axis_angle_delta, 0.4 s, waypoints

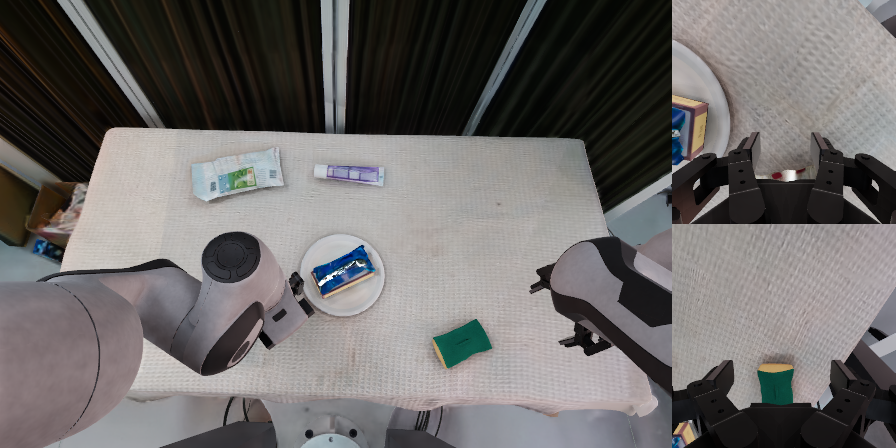R 327 -381 139, -7 16 -98, -91 -41 0, 85. L 330 98 53, -2 -3 -100, -67 74 -1, 46. Camera 197 -30 846, 37 3 -93, 5 -100 -1

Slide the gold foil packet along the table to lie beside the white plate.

right position: 0.0 0.0 0.0; gripper: 8.5
left position: -0.5 0.3 8.7; rotation: 0.89 -0.46 0.02 1.9
